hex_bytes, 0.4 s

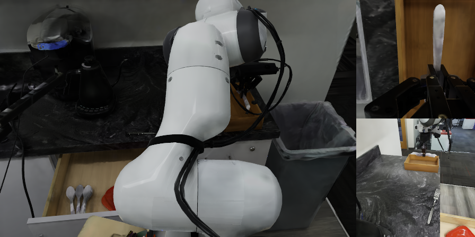R 264 682 1001, 1 100 0, -99 1 -10, 10. Camera 976, 0 63 78, 100 0 0

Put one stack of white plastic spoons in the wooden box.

80580DA2E800800800FF1
